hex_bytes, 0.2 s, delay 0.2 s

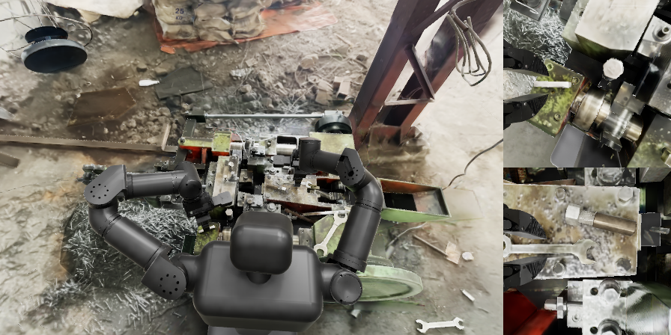R 229 1186 692, 0 100 0, 7 0 100, 27. L -178 1141 451, 1 100 0, 37 0 -93, 27. Camera 1173, 1 84 55, 100 -1 0

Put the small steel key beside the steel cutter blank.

7F77EF5B680D7F7806820800800800800800800B59
